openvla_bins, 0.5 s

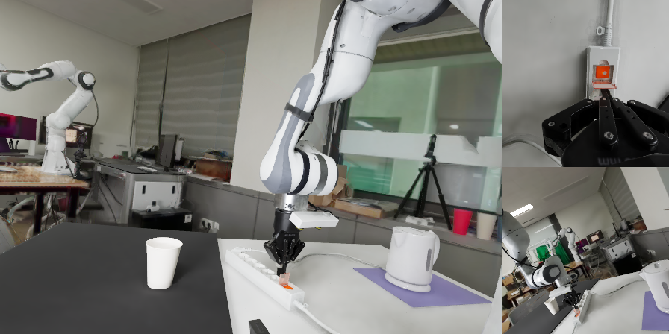R 81 278 743, -12 99 3, -82 -8 -57, 0. Camera 357, 13 -99 -4

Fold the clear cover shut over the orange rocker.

133 135 120 128 128 128 0
